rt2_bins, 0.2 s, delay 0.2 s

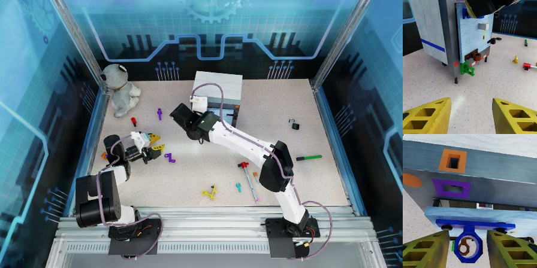R 396 38 211, 79 -14 -60, -8 -99 11, 33. L 308 212 149, 51 -85 -14, -85 -52 1, 38. Camera -151 34 984, 51 1 -86, 0 -100 -1

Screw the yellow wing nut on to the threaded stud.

0 127 130 129 128 128 129 167 128 128 128 128 128 128 150
